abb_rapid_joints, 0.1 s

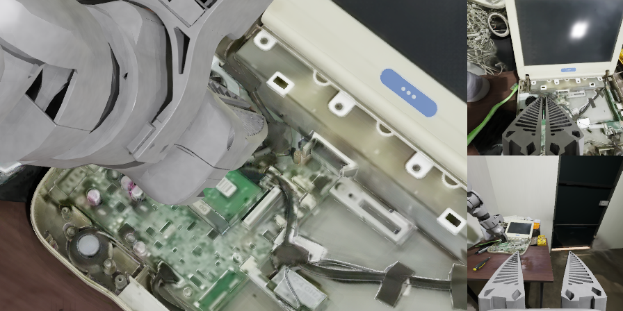R joints -143 4 9 -168 4 -24 7, 361 -263 213, 94 0 -34, 1 -100 3, 119. L joints -31 -25 -164 -49 157 28 -2, 716 62 31, 44 -7 -90, -15 -99 0, 5. Camera 447 -143 804, 30 23 -93, 60 -80 -1
T_ROB_R: MoveAbsJ [-143.3,3.6,9.3,-167.5,3.9,-23.7,6.5], vmax, fine, tool0;
T_ROB_R: g_MoveTo 118.6;
T_ROB_L: MoveAbsJ [-30.5,-25.3,-163.5,-48.7,156.6,28.0,-2.1], vmax, fine, tool0;
T_ROB_L: g_MoveTo 4.7;

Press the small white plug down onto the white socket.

T_ROB_L: MoveAbsJ [-31.5,-25.4,-164.2,-50.2,157.4,26.8,-2.5], vmax, fine, tool0;
T_ROB_L: g_MoveTo 5.0;
